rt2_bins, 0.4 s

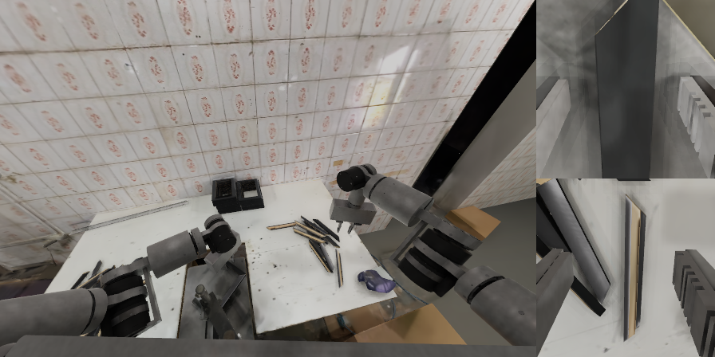R 527 -292 137, -5 2 -100, -16 -99 -1, 36. L 439 191 21, 2 0 -100, 85 -53 1, 39. Base. Camera 78 -2 795, 77 3 -64, 2 -100 -2

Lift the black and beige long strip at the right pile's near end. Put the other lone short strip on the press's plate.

0 118 129 116 128 128 128 140 126 131 161 128 129 132 129 128 128 128
